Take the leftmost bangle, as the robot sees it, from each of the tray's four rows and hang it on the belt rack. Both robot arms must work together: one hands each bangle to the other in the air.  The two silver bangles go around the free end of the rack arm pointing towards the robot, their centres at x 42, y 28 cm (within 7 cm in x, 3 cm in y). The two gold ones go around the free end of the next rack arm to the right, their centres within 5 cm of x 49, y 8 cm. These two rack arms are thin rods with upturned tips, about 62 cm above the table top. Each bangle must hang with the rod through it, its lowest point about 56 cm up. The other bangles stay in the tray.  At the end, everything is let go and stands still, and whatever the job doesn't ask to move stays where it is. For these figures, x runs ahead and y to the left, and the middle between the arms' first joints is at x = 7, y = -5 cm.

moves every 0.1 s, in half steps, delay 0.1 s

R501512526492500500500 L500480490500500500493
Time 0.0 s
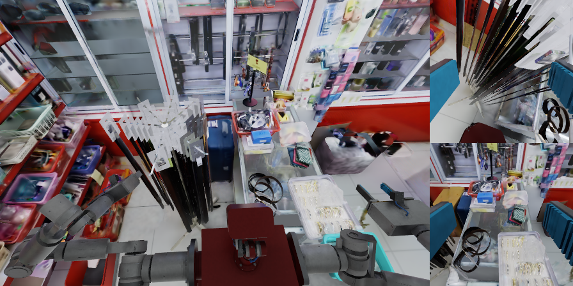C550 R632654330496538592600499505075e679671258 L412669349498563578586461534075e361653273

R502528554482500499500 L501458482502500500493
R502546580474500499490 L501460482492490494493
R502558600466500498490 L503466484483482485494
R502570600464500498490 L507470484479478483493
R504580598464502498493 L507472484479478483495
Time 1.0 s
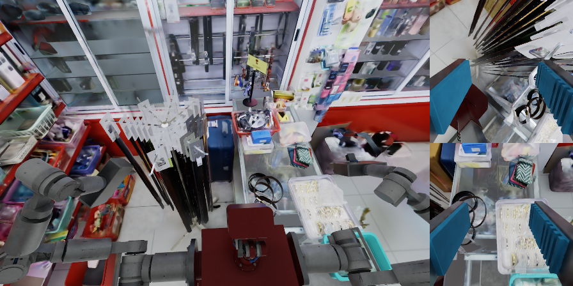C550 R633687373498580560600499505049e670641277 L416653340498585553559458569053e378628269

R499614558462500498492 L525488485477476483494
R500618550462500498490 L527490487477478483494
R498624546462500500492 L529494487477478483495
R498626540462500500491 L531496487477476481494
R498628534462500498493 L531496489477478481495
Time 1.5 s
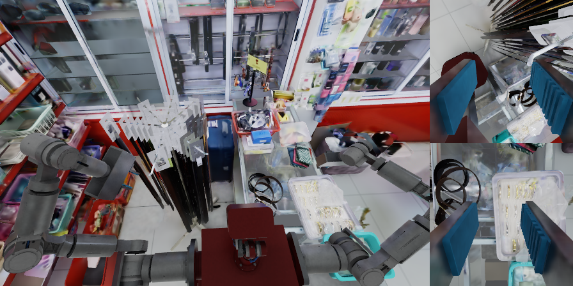C550 R634713388499594533600500504036e661634305 L423651336503594534536467587045e388619273

R497628528474500499495 L531500489477478483494
R497626524486500499500 L530500491477476483495
R499628520492500500500 L531500489477478483493
R499628518e498570548 L531500489477478483495
R499628514e498576544 L531500489477478481494
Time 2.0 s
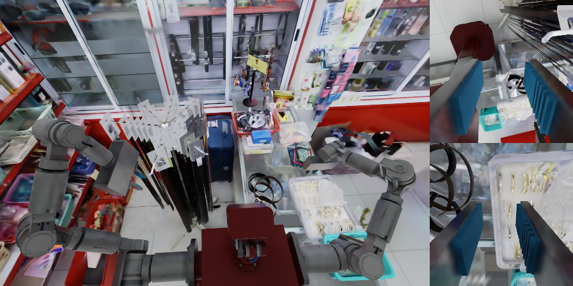C550 R633749398500599514600500505028e651648331 L433650333517598512508486599033e395615280

R499626514 L531500489477478481495
R497630512 L516500495486488489500
R497628512
R500624510
R500620510
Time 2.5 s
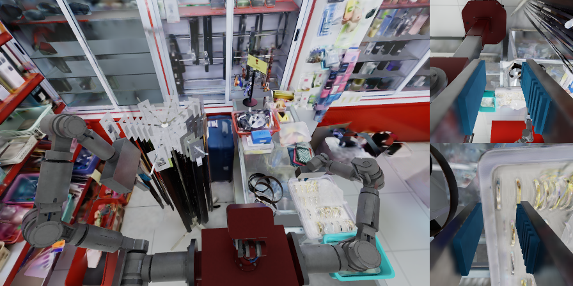C550 R633782405500599514600500504028e647668343 L437650332527596502495499600029e397615284

R498596506
R500570502
R498538496
R498514492e506514496
R500504494e510508494
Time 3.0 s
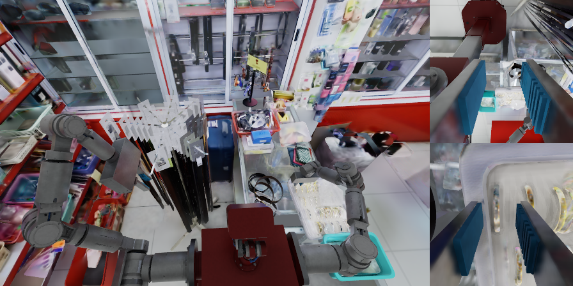C550 R632800408500599514600500505028e641683347 L437650332527596502495499600029e397615284

R502504492
R502506492
R502506494
R500502496
hold
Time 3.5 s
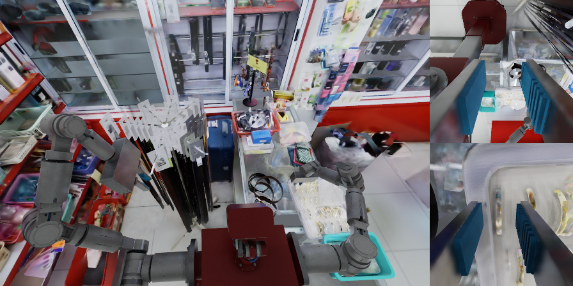C550 R632800408500599514600500504028e642684347 L437650332527596502495499600029e397615284

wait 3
R498512492
R497524484
R497530488
R498532496
R500528498500500500494
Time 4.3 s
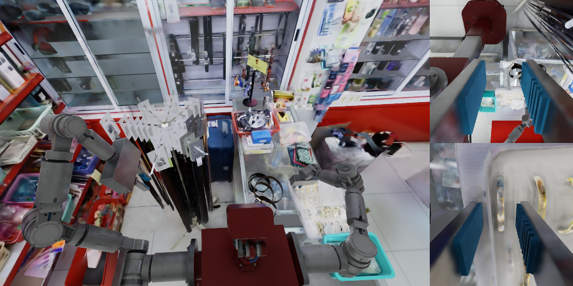C550 R632805405500599513600500504028e642686347 L437650332527596502495499600029e397615284

R500522500500500500494
R498512500500500500476
R498502500500500500477
R498500502502500500495
R500500500500500500495
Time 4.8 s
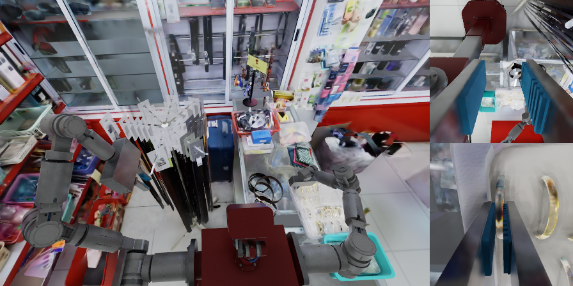C550 R631808405500599514600500504006e640689347 L437650332527596502495499600029e397615284

R502500500500500500495
hold
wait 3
R502486500 L518504497500500498500
R504472500 L538508496500500494500
R504456500 L556510495500500490500
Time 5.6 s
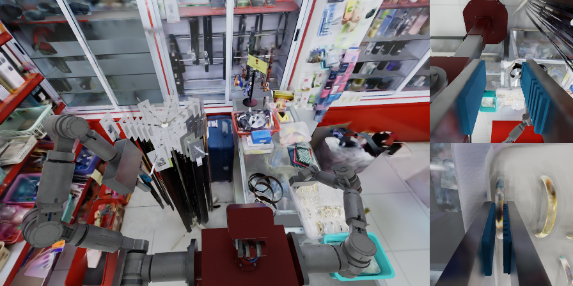C550 R632807405499599514600500504006e642687347 L440651331528596501495500600029e397615284

R500444500 L568514491501500488500
R500416502498506504495 L581516490501500486500
R502394502494512506495 L587518490501500486500
R488386493487524513495 L586522492501502486500
R475384485481534519495 L586524496503502484500
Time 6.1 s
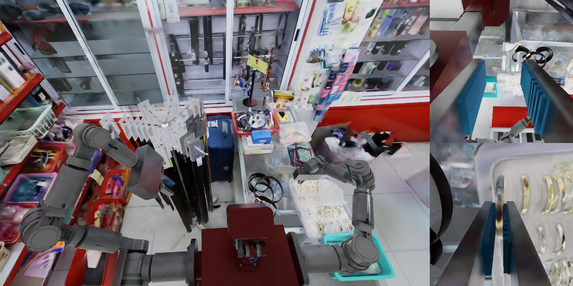C550 R633789405498599512600502500006e646676345 L458655329538592501495501600029e397615282

R455394472479536519495 L584528500501500484500
R438404461479536519495 L582532506501500486500
R428416455481534519495e513466483 L578538511501500486500
R420426448481534519495e517470479 L577542513501500484500
R416430446479536519495 L575546519501500484500
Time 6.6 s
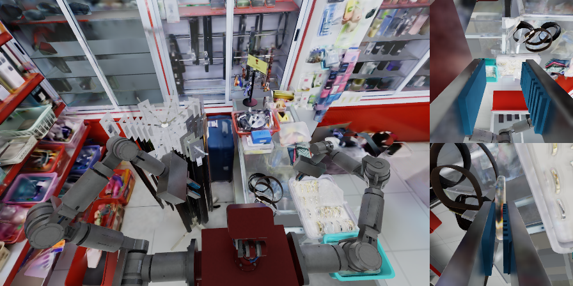C550 R617760394479598495590517461006e648662340 L483664331552585503496499600029e399615285

R416432444479536519495 L571548523501500486500
R416432444481534519495 L569552525499500486500
R418432444479534519495 L569552525499500484500
R416434446479536519495 L569550525501500484500
R416434446481536519495 L569550525501500484500
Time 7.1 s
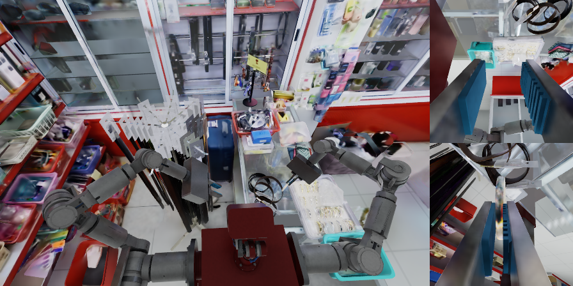C550 R594741378459590486567520429006e652654334 L502677337564577504496499600029e402617296

R416432444481534521495 L569552525499498486500
R416432444479534521495 L569552525501498486500
R416432446479536519495 L563546523501500486500
R418432446481536519495 L555540520499500488500
R418432444481534519495 L541532514498500490500
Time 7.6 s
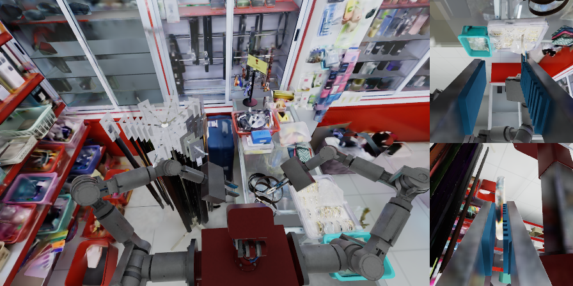C550 R570723363438577488535513407006e657646325 L520691344574568504495499600029e407623312

R416432444479534519495 L532526511500500492500
R420434448481532517495 L518512507
R422436450485528515495 L504504500
R440450461494514508495
R457466470
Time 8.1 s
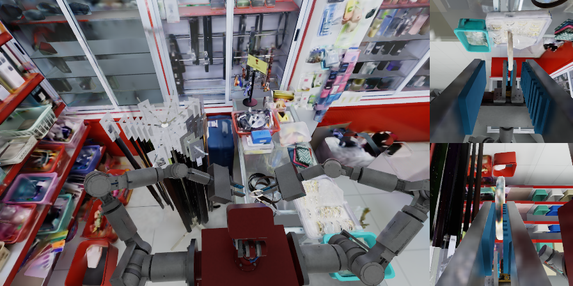C550 R549706349424565496505500400006e657637316 L526695346577564504495500600029e410628320

R479482485
R496494500
hold
hold
L516510499
L530520497
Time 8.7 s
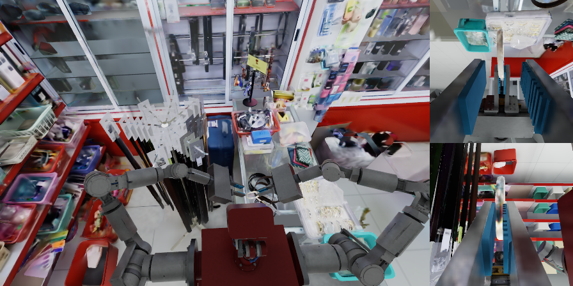C550 R545702347424565497505501400006e654634315 L527695346577564504495499600029e410628320

L534524496498500500493
L534526498498500502493
L528522499500500502494
L522518501500500500495
L510510500500500500479
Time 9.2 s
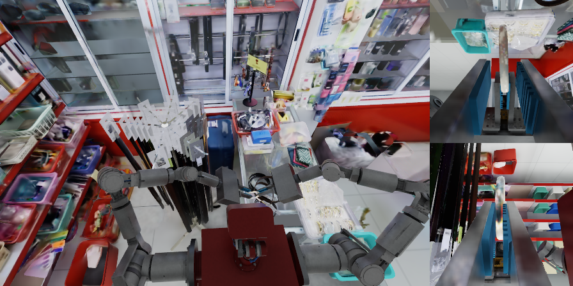C550 R545702347424565497505501400006e654634315 L534701345576565504495499600021e418629324

L502504498500500500480
L500500500500502500494
L500500500500502500494
L500500500502500500494
hold
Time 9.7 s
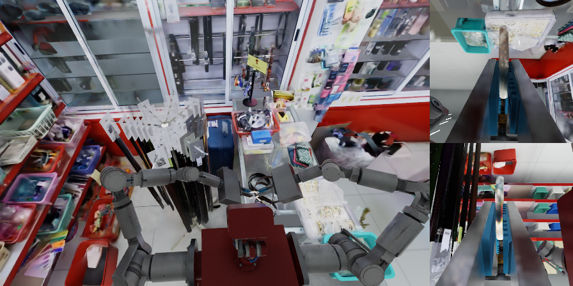C550 R545702347424565497505501400006e654634315 L536702346576564504495500600006e419630325

hold
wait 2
R500500500500502502517
R500500500500502502517
R500500500500500500506
hold
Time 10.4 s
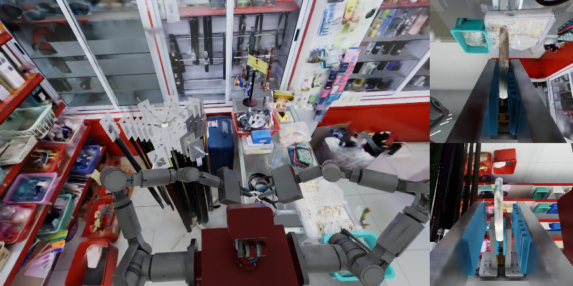C550 R545703346424564497504500400022e655634314 L536702346576564504495499600006e418630325

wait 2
R528500501 L482482493
R556500503 L463464486
R586506506508486492500 L439442479
R608512511515472487500 L423428473
R605536523517468485500 L419422472
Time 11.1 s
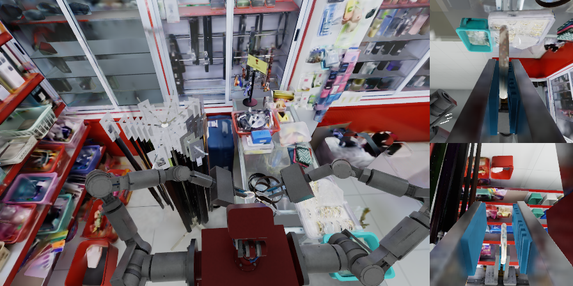C550 R559704347427568493513504401022e662639310 L526693342576564504495500600006e410626317

R599558530519466483500 L417420472
R593568534519466481500 L415418472502502498494
R588574538517466481500 L413422472e425512435
R588576540517466481500 L407430476
R588576538519466481500 L401440482
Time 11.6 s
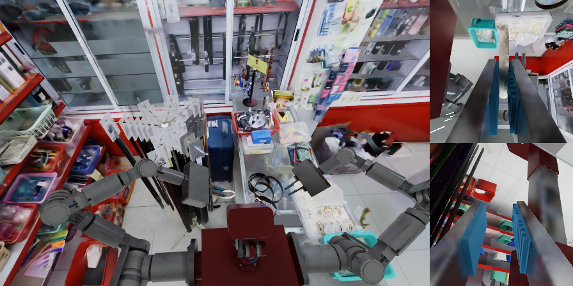C550 R586720356443581485546517413022e665646315 L503673333577564503496500600006e389625298

R586576538519466483500 L394450487
R586576538517466483500 L388460491
R588574538517466481500 L386470499
R588576540519466481500 L384476501500502500494
R586574538519466481500 L384486507
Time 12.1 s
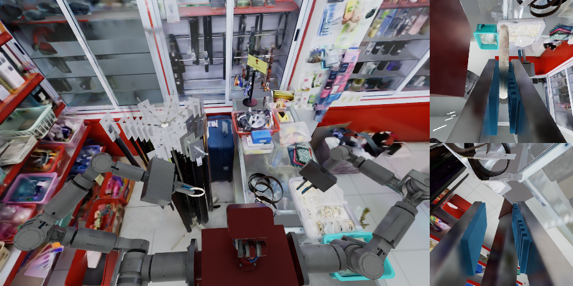C550 R607738366461591485573521435022e663652322 L476662331577564503497500600006e374634287

R588574538519464481500 L383492515
R584578538519464483500 L385502521
R582584538519466483500 L385512523
R571594531519466481500 L393520529
R557602525519466481500 L400526532
